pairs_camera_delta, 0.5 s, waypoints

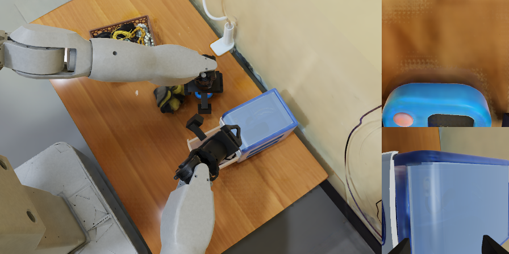R 111 18 935, 49 -44 75, 58 -48 -66, 49. L 41 -131 1163, 1 15 99, -100 3 0, 79. Camera 1089, -2 -29 -96

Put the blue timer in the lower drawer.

R: position x=-2 y=+0 z=-7 rotation rx=+0.0 ry=+0.1 rz=+0.1 grip=+1 | L: position x=+0 y=-2 z=-1 rotation rx=+0.3 ry=+0.2 rz=+0.2 grip=+1
